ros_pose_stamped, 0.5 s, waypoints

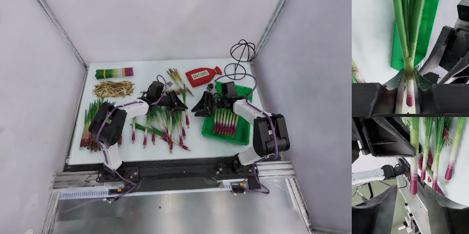R 273 -101 148, 17 89 -42, -1 -43 -90, 43. L 315 -48 122, 19 -87 -45, 4 -45 89, 13. Camera -169 13 963, 45 -1 -89, -5 -100 -1
right_pose: {position: {x: 0.2728, y: -0.1006, z: 0.1480}, orientation: {x: -0.842, y: 0.051, z: -0.069, w: 0.532}}
right_gripper: {position: 0.0432}
left_pose: {position: {x: 0.3148, y: -0.0483, z: 0.1215}, orientation: {x: 0.850, y: 0.067, z: 0.072, w: 0.518}}
left_gripper: {position: 0.0129}

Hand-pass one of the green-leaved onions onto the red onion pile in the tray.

right_gripper: {position: 0.0424}
left_pose: {position: {x: 0.3159, y: -0.0486, z: 0.1292}, orientation: {x: 0.844, y: 0.058, z: 0.080, w: 0.527}}
left_gripper: {position: 0.0111}
